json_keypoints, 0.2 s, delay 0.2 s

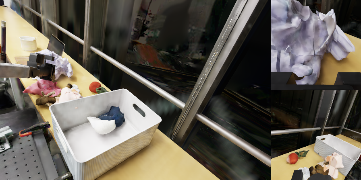R 454 561 42, 61 69 -39, 75 -66 1, 25. Camera 281 -387 560, 62 62 -49, 77 -60 22
{"arm": {"points": [381.3, 478.9, 89.3, 437.6, 576.4, 41.9, 471.4, 546.6, 42.1]}}

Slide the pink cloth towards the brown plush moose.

{"arm": {"points": [383.4, 478.6, 91.4, 438.9, 576.6, 44.2, 472.9, 547.0, 44.2]}}
